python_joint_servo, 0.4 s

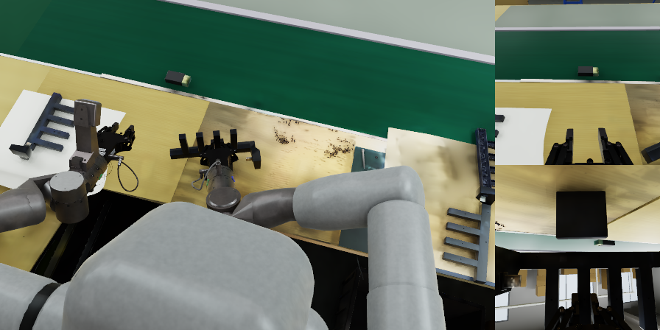R joints 79 -5 -127 -84 -69 22 58, 477 153 134, 82 33 -47, -36 93 1, 14. L joints -48 87 93 -121 -80 -15 38, 439 375 170, 89 4 -46, 5 -100 0, 32. Camera -1 -49 1025, 44 12 -89, 25 -97 0
right.servo_j([1.385, -0.086, -2.216, -1.458, -1.200, 0.377, 1.019])
right.gripper.move(0.014)
left.servo_j([-0.831, 1.523, 1.629, -2.111, -1.403, -0.260, 0.656])
left.gripper.move(0.032)

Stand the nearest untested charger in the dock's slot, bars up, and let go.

right.servo_j([1.243, -0.061, -2.204, -1.399, -1.332, 0.374, 1.021])
right.gripper.move(0.000)
